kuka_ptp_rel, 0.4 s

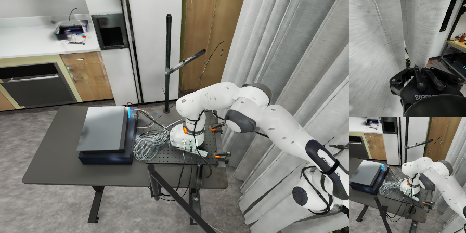R joints -60 41 24 -93 95 148 54, 677 -468 230, 93 2 -38, 0 -100 -7, 8. Camera -116 -743 1155, -1 64 -77, 100 2 0

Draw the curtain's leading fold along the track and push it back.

PTP_REL {A1 -0.68, A2 -1.18, A3 0.75, A4 -2.25, A5 0.53, A6 -1.13, A7 -1.61}
GRIP(0.3)
